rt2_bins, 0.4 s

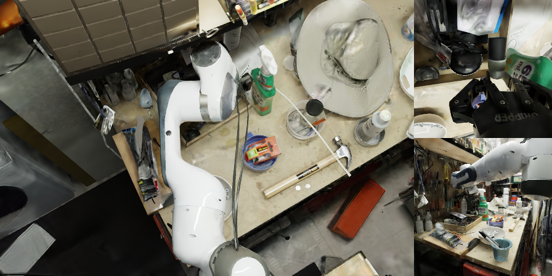R 715 -159 84, -6 -26 -96, 5 -96 26, 38. Camera 328 157 1273, 26 -15 -95, -49 -87 0

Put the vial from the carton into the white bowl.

0 128 128 129 128 128 128 255
